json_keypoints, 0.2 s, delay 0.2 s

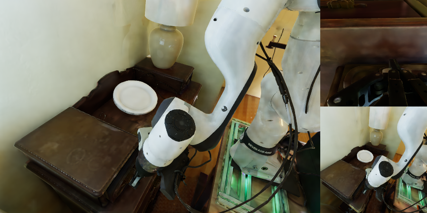R 368 332 51, 30 0 -95, 0 100 0, 0. Camera 225 557 604, 28 -71 -64, -89 -44 9
{"arm": {"points": [331.2, 331.7, 165.2, 367.5, 322.0, 50.8, 367.5, 342.0, 50.9]}}

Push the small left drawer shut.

{"arm": {"points": [357.8, 337.6, 166.2, 393.2, 327.9, 51.5, 393.1, 348.1, 51.5]}}
